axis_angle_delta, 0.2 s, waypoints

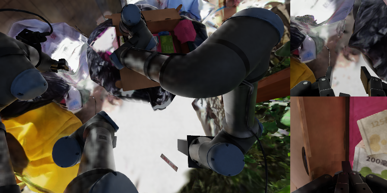R 670 161 526, 44 29 -85, -86 -13 -49, 0. L 351 400 659, 26 5 -97, 20 -98 1, 46. Camera 83 -10 1201, 27 3 -96, 4 -100 -2

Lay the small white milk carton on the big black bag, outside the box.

right position: -1.9 -0.3 0.1; rotation: -0.04 0.99 0.15 2.6
left position: 0.0 0.0 0.0; gripper: 4.6
